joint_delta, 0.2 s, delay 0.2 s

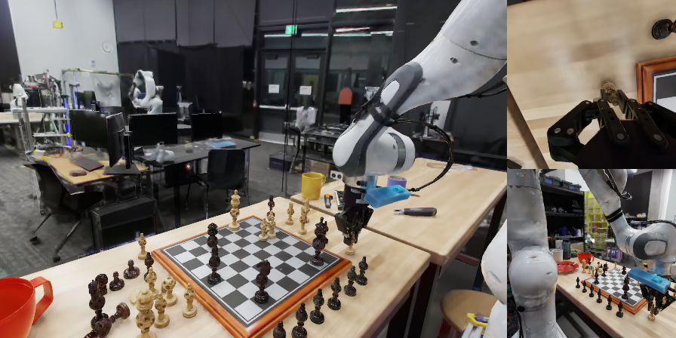R joints -14 -6 -16 -151 -2 145 -18, 368 -216 43, 0 -1 -100, 20 98 -1, 20. Camera 50 477 420, 70 -67 -25, -68 -73 4

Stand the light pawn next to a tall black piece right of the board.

R499496500502501493500521
